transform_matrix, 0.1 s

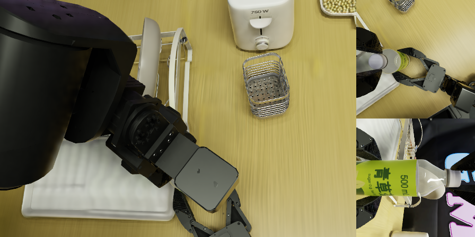R 295 -52 68, 84 54 -1, 54 -84 -1, 61. L 287 -60 210, -1 0 -100, -82 57 1, 30. Camera 168 -207 718, 34 27 -90, 9 -96 -26
right matrix: 0.008 0.544 0.839 0.295 -0.002 -0.839 0.544 -0.052 1.000 -0.006 -0.006 0.068; gripper: 0.061
left matrix: -0.568 -0.823 -0.010 0.287 -0.823 0.568 -0.002 -0.060 0.008 0.007 -1.000 0.210; gripper: 0.030

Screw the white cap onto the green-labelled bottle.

right matrix: 0.008 0.544 0.839 0.296 -0.002 -0.839 0.544 -0.052 1.000 -0.006 -0.006 0.069; gripper: 0.021
left matrix: -0.704 -0.710 -0.002 0.291 -0.710 0.704 0.000 -0.055 0.002 0.002 -1.000 0.210; gripper: 0.000
